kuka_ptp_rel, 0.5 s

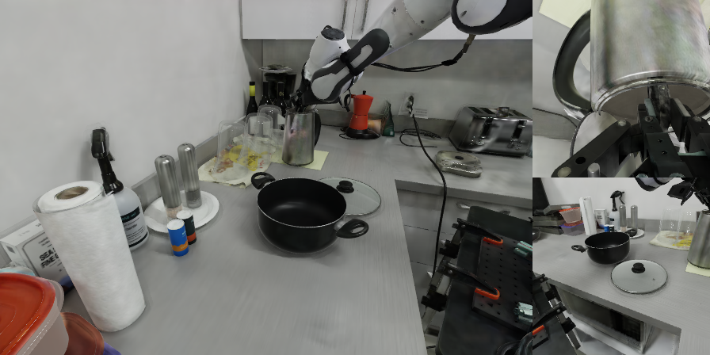R joints -4 46 -16 -82 -11 162 33, 826 -259 238, 50 -36 -79, 58 81 1, 19. Camera 254 646 492, 56 -68 -48, -77 -64 1

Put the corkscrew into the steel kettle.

PTP_REL {A1 -0.74, A2 1.43, A3 0.77, A4 1.66, A5 0.76, A6 -1.60, A7 -0.65}
GRIP(0.2)
